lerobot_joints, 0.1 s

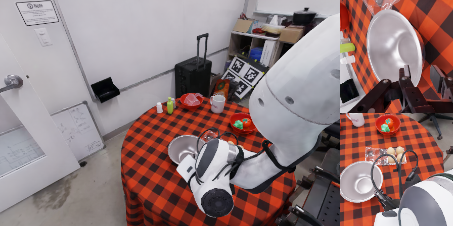R joints 46 43 -18 -120 -85 146 64, 547 161 111, 56 -49 -67, -51 43 -74, 35. Camera 285 512 733, 59 -52 -61, -69 -73 -4
{"j1.pos": 45.9, "j2.pos": 42.8, "j3.pos": -17.8, "j4.pos": -120.4, "j5.pos": -84.8, "j6.pos": 145.7, "j7.pos": 64.1, "grip.pos": 40}

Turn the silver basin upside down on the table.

{"j1.pos": 43.3, "j2.pos": 48.2, "j3.pos": -17.9, "j4.pos": -115.4, "j5.pos": -87.5, "j6.pos": 147.8, "j7.pos": 65.9, "grip.pos": 39}
